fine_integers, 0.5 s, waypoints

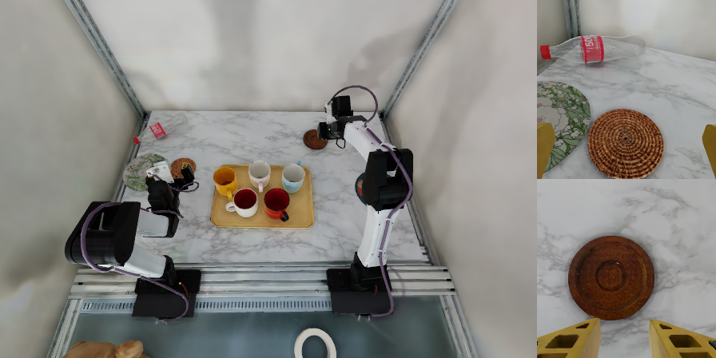R 542 -250 106, 59 4 -81, 7 -100 1, 31. L 364 335 115, 96 20 -19, 23 -97 11, 93. Camera -109 -6 852, 50 -1 -86, -1 -100 1
54171,-25020,10632,-29657,-1109,-9742,3065,36359,33501,11506,-23500,-3814,-19578,9300

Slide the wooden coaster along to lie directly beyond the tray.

54770,-24010,8137,-29988,-1739,-8374,3042,36359,33501,11508,-23499,-3814,-19578,9300
